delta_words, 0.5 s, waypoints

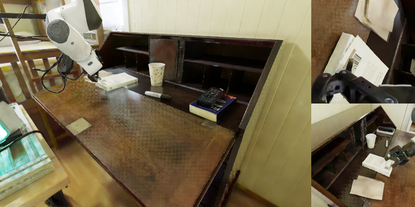R -289 223 790, 2 60 80, 8 -80 60, 84. Camera 299, 0 47 88, 100 0 0

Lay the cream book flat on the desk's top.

R left 25 down 19 near 33 tipaway 13 cw 18 tipleft 2 close 1
